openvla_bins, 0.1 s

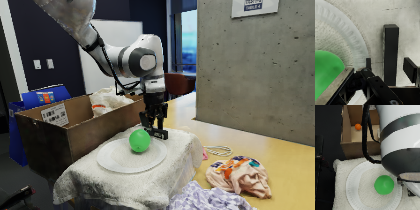R -7 97 735, 6 95 32, 60 -29 75, 54. Camera 481, -4 -96 -27

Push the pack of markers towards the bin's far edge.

128 128 128 128 128 128 156
